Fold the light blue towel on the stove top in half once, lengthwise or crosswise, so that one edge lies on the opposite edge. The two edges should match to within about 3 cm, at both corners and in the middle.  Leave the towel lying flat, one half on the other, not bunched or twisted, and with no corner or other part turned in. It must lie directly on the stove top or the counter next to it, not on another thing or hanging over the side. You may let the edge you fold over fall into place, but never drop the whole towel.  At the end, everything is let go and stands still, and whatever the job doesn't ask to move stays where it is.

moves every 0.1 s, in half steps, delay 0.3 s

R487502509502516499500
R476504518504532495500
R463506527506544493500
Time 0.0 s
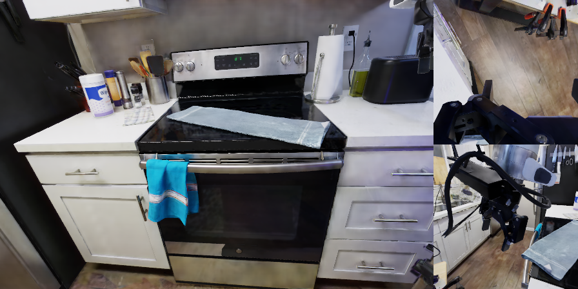C527 R626529381498596472448475418088e671447290

R455508533506550493500
R453508534509554492494
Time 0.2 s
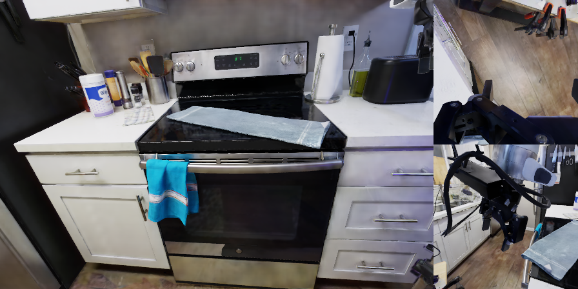C527 R626529381498596472446476419088e671447290

R452506536509556492494
R453504538509556492493
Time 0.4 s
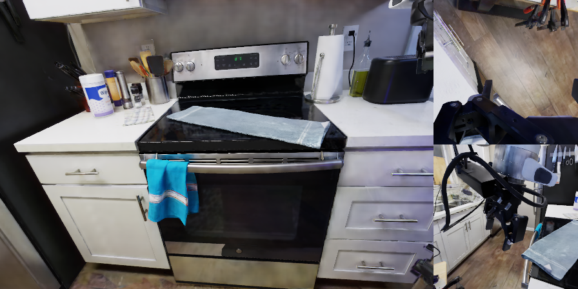C527 R623530383497597474435478427088e670446291

R453504538506556493500
R455502539506556493500
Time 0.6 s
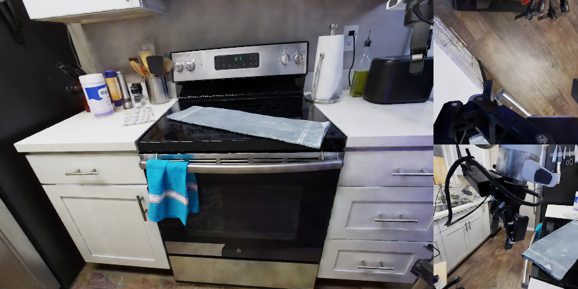C527 R620530385496597477425481436081e669446291

R455504541506556493500
R453504540506558493500
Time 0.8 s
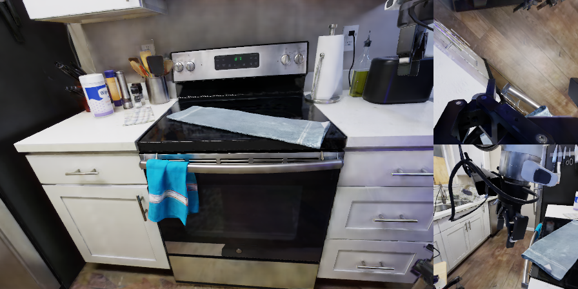C527 R616531387495598479417484446079e667446292

R453504540509558492500
R453504540509556492494
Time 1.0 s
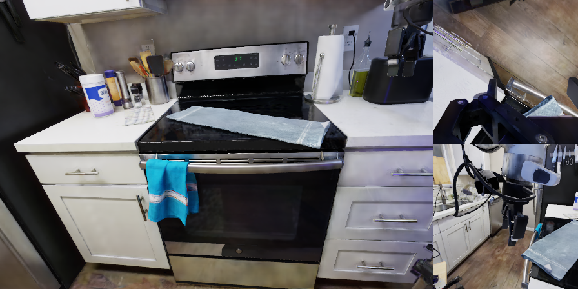C527 R614531388494598481412486455079e666446293

R453504538506556493494
R453504538506556493494
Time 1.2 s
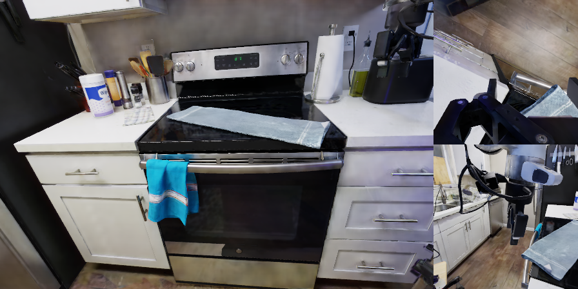C527 R610532391493599484405489470079e664445294

R455504541506556493500
R455504541506556493500
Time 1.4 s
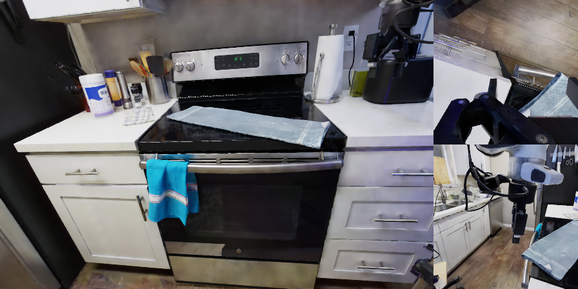C527 R607533393494599487402491483073e662445295

R453504540506556493500
R453504540506556493500
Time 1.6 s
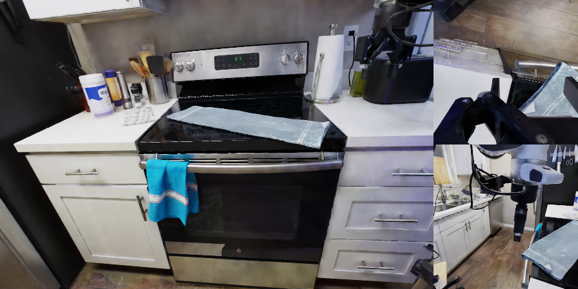C527 R604533395494599490400493496072e660445296

R455506541506556493500
R468504532506542495500
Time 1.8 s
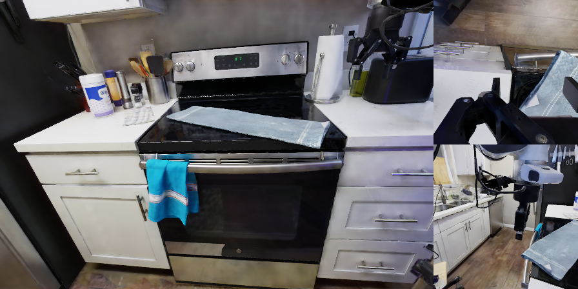C527 R601533398494600492401495510072e658445298

R472504531506538493494
R475502530506536493494
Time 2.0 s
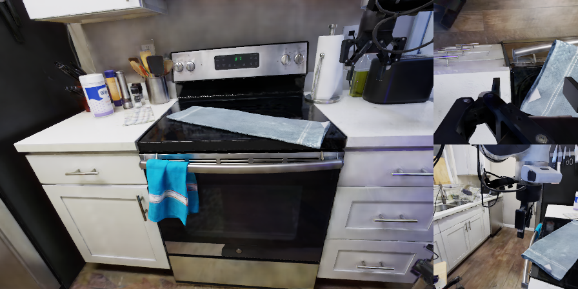C527 R598534400495600494403496523072e657445299

R476502531506534493495
R482500526504526493500
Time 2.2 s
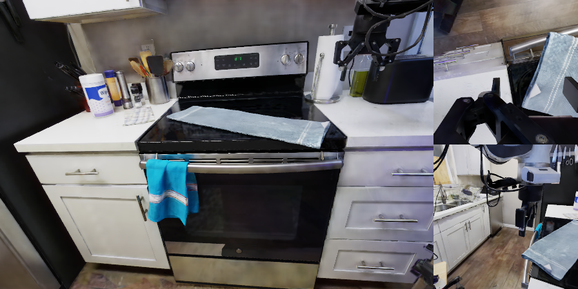C527 R596534401495600495405497530071e655445300

R486502525504522495500
R488502526504522495500
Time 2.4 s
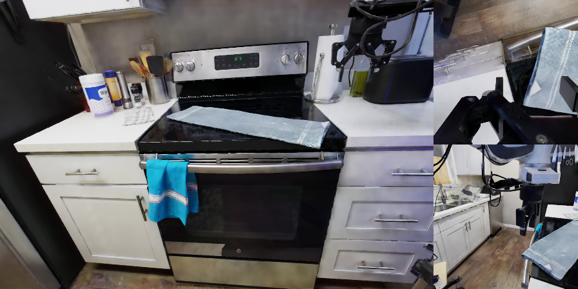C527 R593535402496600497408498540066e654445302

R486502525506522493500
R484502525506522493500
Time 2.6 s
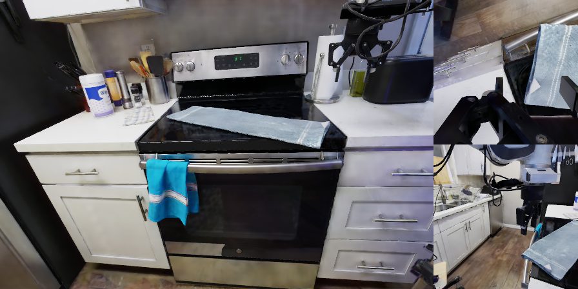C527 R592535403497600497411498545066e653445302

R483502524506524493500
R488500521504518495500
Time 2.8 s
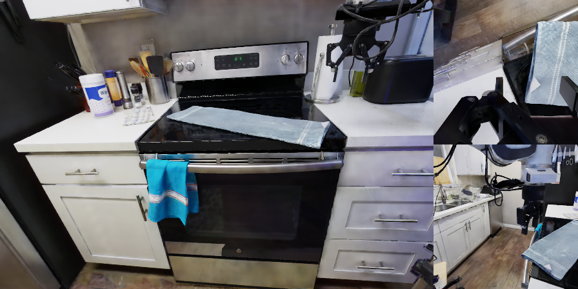C527 R591535404497600498413499549066e652445303

R494500519503512497500
R497500516503506497500
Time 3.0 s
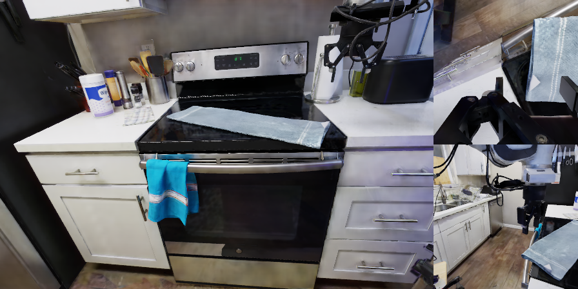C527 R590535405498600499416499554066e651445304

R500500515
R500498513
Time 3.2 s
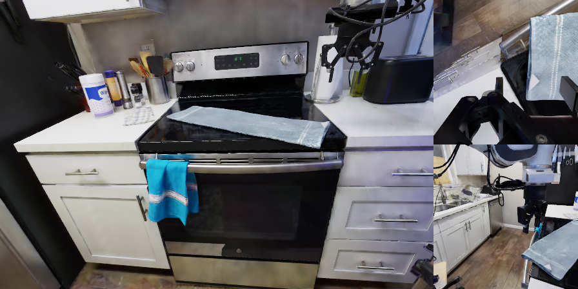C527 R589535405498600499417499556066e651445304

R500498513
R499500510
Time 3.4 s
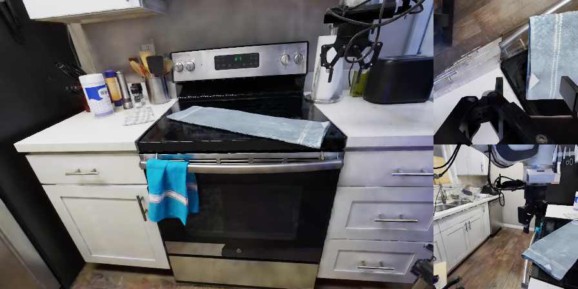C527 R589535406498600499418499557066e651445305

R498500506
hold
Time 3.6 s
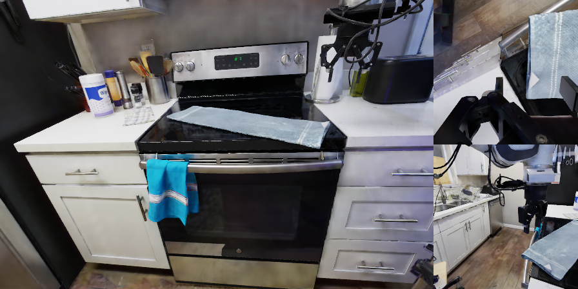C527 R590535406499600500418499557066e650445305

hold
hold
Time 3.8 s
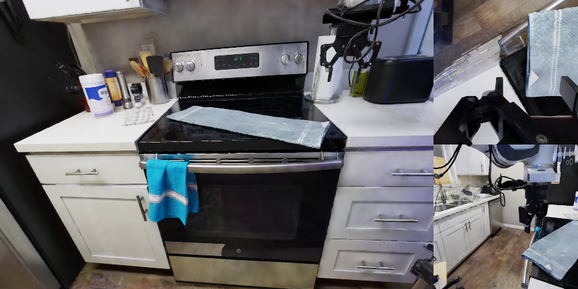C527 R589535407500600500418500558066e650445305

hold
hold
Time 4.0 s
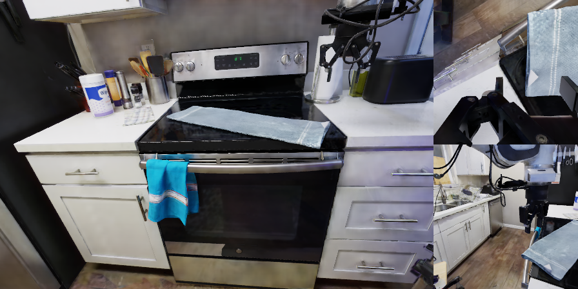C527 R589535407500600500418500558066e650446305

R497530503
R493558508
R490586512
R492580506
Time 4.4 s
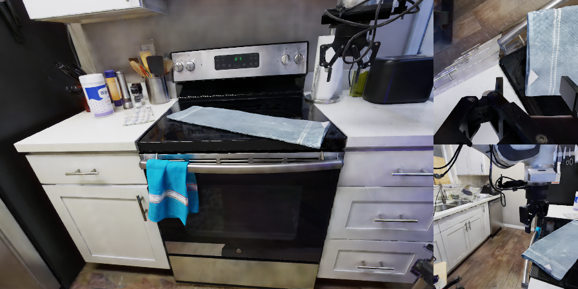C527 R589535407500600501418499558066e649446306

R493584504
R491584504
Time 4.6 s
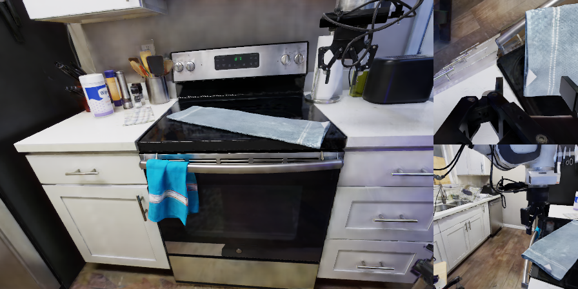C527 R588540409500600501418499558066e648446308

R491592504499498502500
R492574500
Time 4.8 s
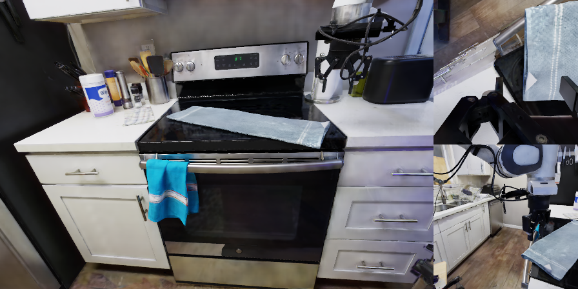C527 R588545410500600501418500558066e647446310

R490576499
R487580500
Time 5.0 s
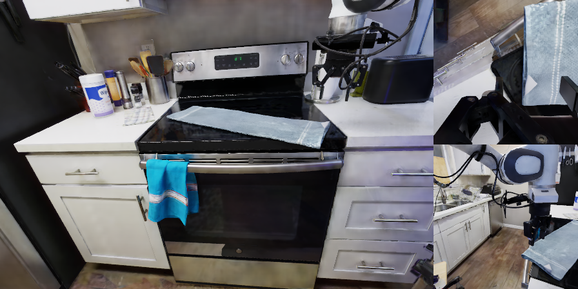C527 R587551411501600501418500558066e645447312

R487590500
R488574497
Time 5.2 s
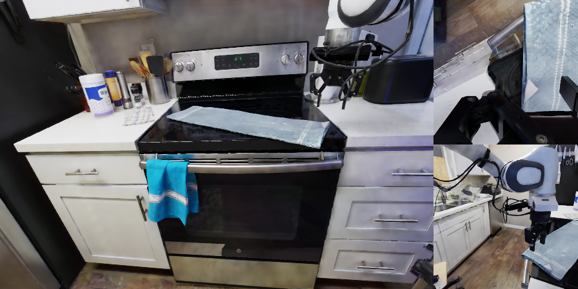C527 R586558412501600501418500558066e642448316

R492572493
R493568490496498505500
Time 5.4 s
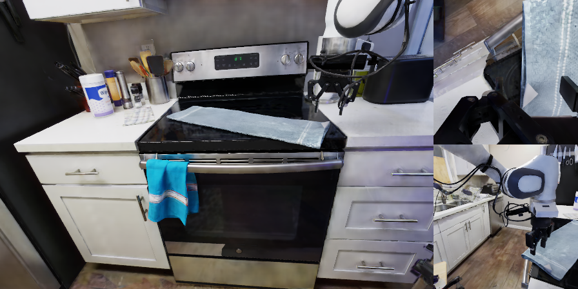C527 R586564413501600502418500557066e640449318

R496558486496498505500
R498550485497496503500
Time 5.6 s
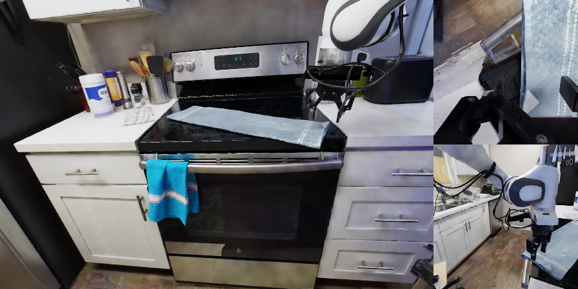C527 R585569414502600502418500557066e639450320

R498536485497496503500
R498524487498496506500
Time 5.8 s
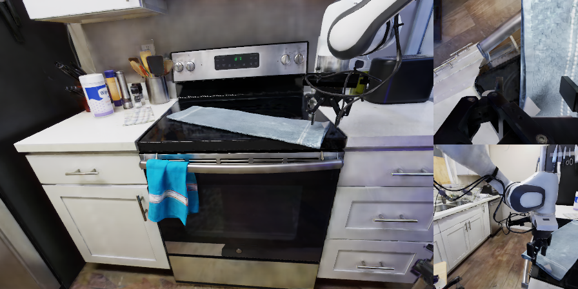C527 R585573414502600501418501558066e637451323

R498514487498496506460
R498508485498496506460
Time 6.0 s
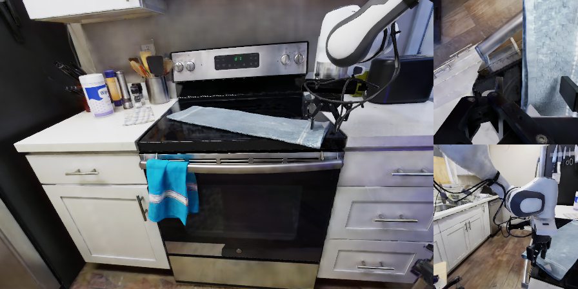C527 R585578414502600501418501558066e635453325

R499504483497496503460
R503504482497496503460
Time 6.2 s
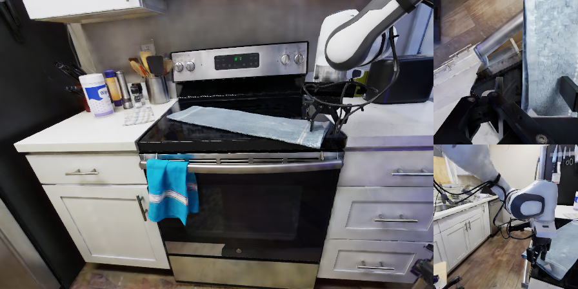C527 R585579415502600501419501558063e635453325

R507506477495496503460
R509508476493496502465
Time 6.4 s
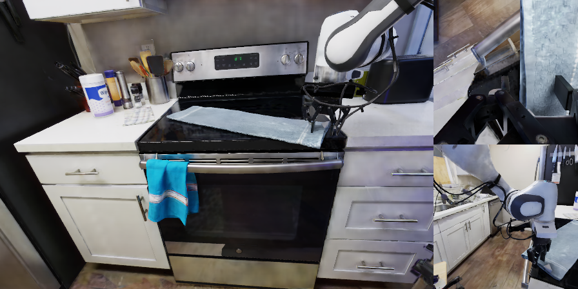C527 R584579415501600503418499558045e635453325

R506508479493496502473
R499508483495496503483
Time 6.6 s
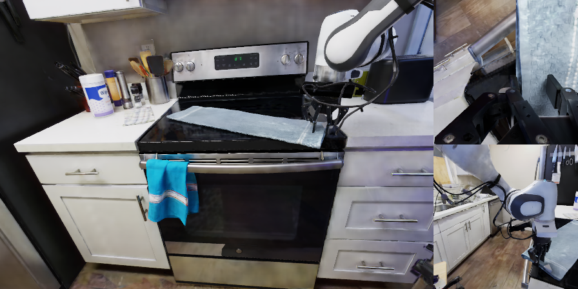C527 R584578415501600503418499558031e635453325

R493510488497498503492
R493510488498498501492
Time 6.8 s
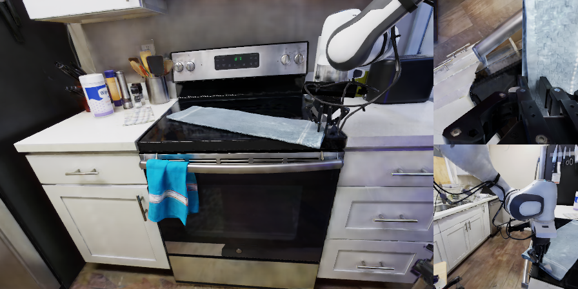C527 R586578414501600502418500558009e636452325

R495508488498498501492
R495508488
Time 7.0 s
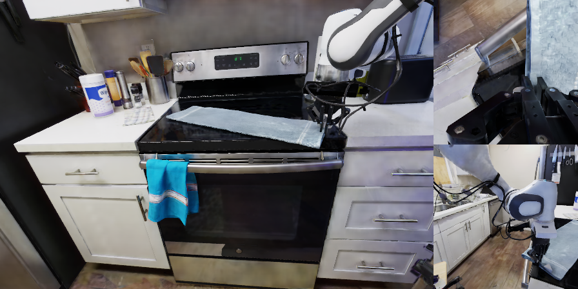C527 R585578414501600501418500557009e636452324

R495508488
R496508491
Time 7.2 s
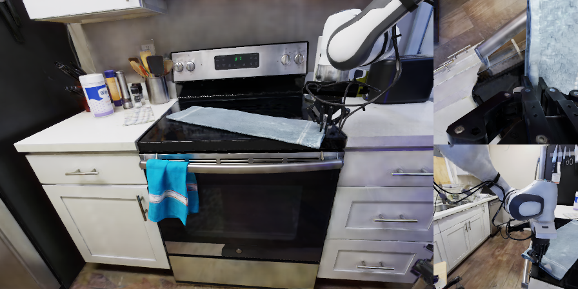C527 R585579414500600501418500557009e636452325

R496506491
R504482495
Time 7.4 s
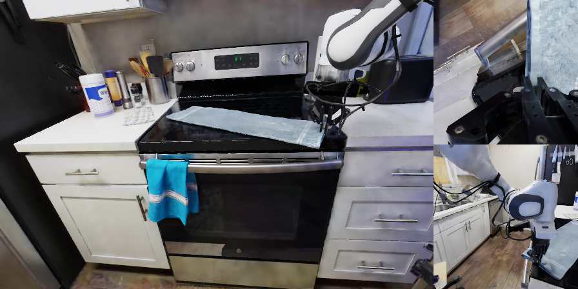C527 R585579414500600501418499557009e636452324

R511458497
R530426505499496502492
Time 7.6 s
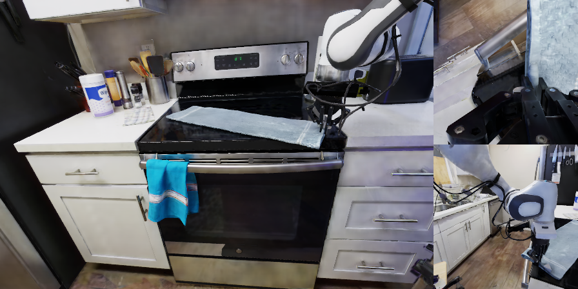C527 R585579414500600501418499557009e636452324

R547398512501494504492
R574368524502490507492
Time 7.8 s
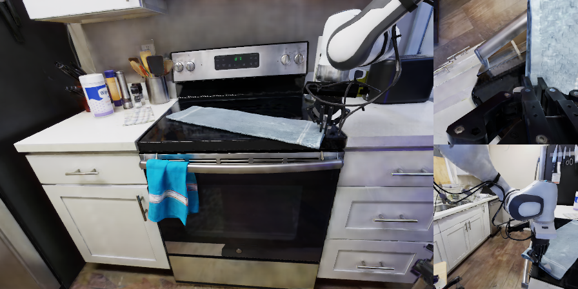C527 R585579414500600501418499557009e636452324

R595350532505486510492
R581378524504490507492
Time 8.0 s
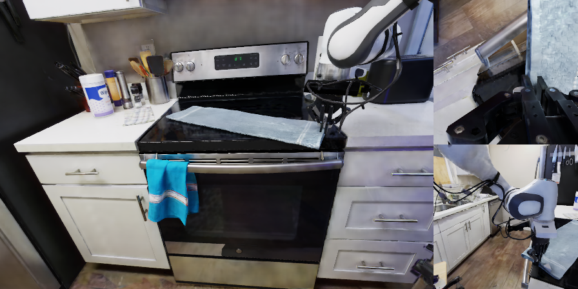C527 R586575414498600501417498556009e637451323

R584378525504490509492
R587376523504488509492
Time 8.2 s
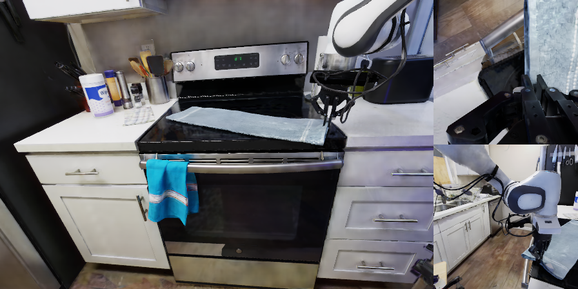C527 R589569416497600501415496553009e640450320

R597366531503486511492
R606352535505486512492
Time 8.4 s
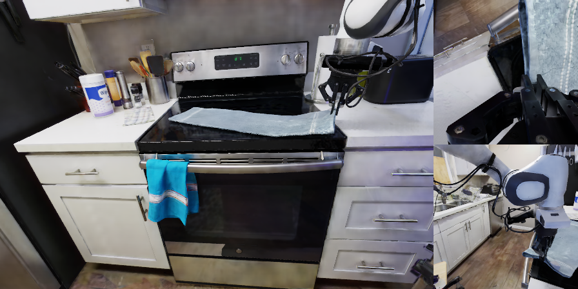C527 R596559418493600503414492550009e645448316

R582382526504490507492
R583382524504490507492
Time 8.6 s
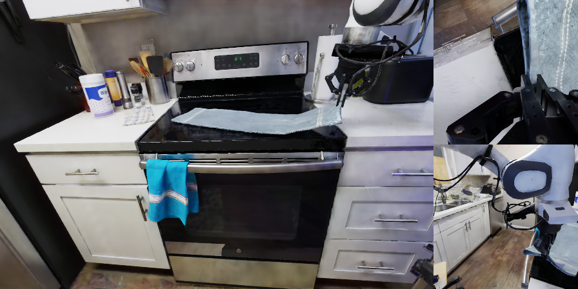C527 R601552420490599504412489546009e648447313

R584378527504488509492
R597364532505486510492
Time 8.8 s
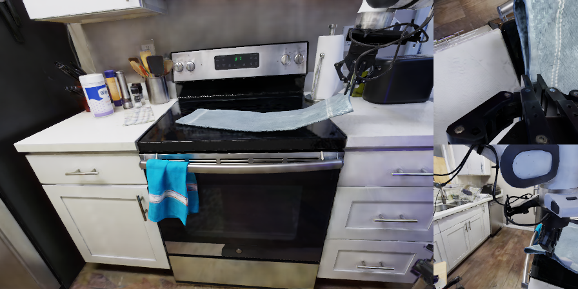C527 R606546422487599504411486543009e650446311

R608352538505486512492
R584384525504490507492
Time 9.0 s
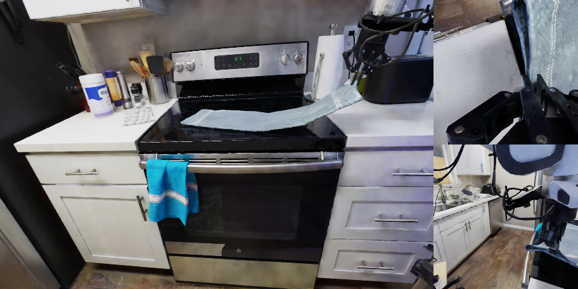C527 R611538424483598505410483539009e653446308

R584384525504490507492
R586380527504488507492
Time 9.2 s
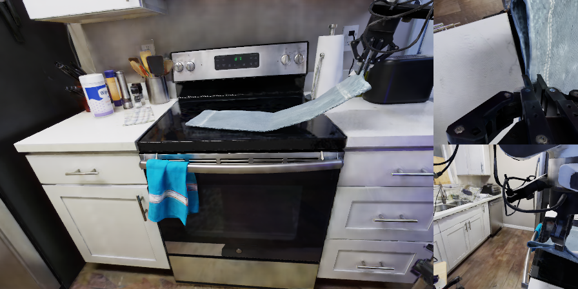C527 R616531427480598506409480536009e655446308

R599366533504486509492
R583392529503492505492
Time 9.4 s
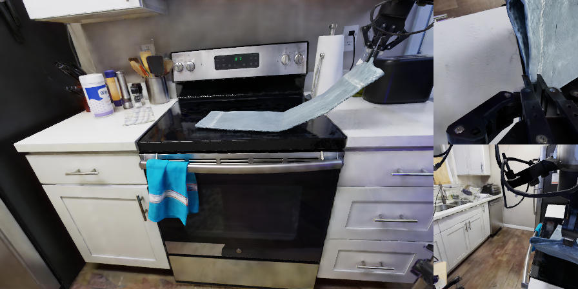C527 R622522429476597507409475532009e656446307

R589390532503492505492
R592388535503490505492
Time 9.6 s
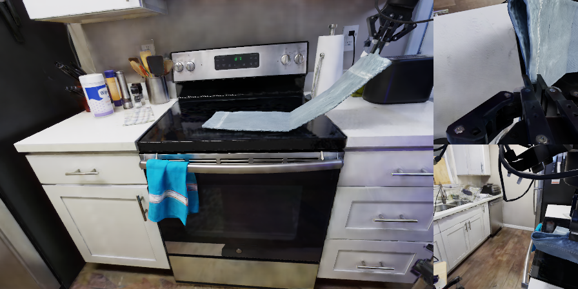C527 R627514431472596507408471528009e657446307

R602372542503488505492
R587398536501492502492
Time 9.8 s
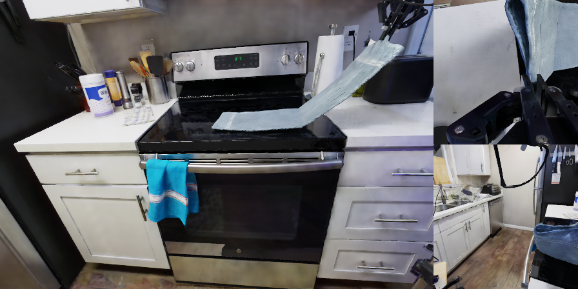C527 R632507432469595507409468525009e658446308

R563432527
R539464516498500493492
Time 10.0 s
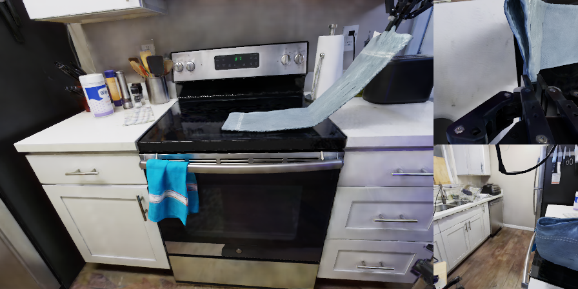C527 R637500434465593507409464521009e658446310

R528480510496502493492
R528482504498502493492
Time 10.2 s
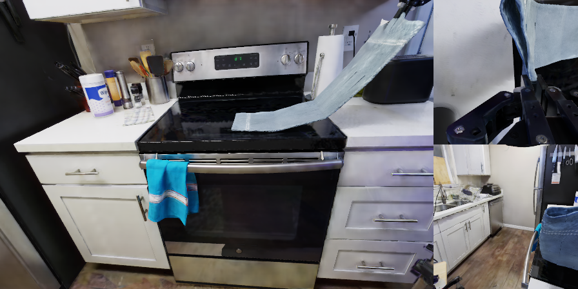C527 R641494436463593508409462518009e657447313

R529478502498504493492
R527478500500504494492
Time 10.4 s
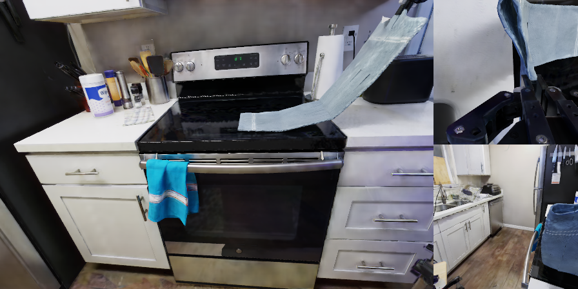C527 R641494437463593507409463517009e657447314

R523482498499504496492
R517492499
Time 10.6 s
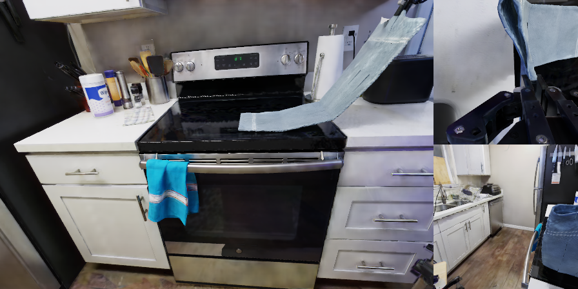C527 R642493438464593506409464518009e656447315

R509500498
R502504501
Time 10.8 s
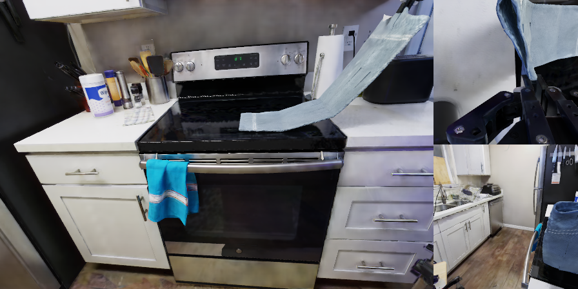C527 R644491437465593507409464518009e656447316

R500506500
R498504499
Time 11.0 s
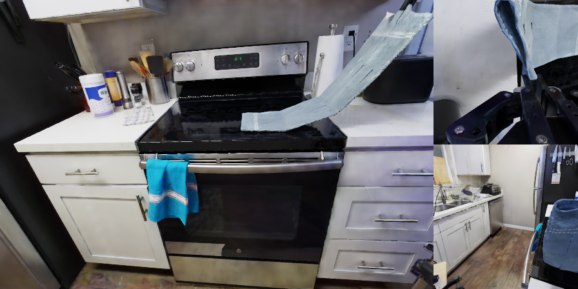C527 R645491437465593507408464518009e656447316

hold
R496498499
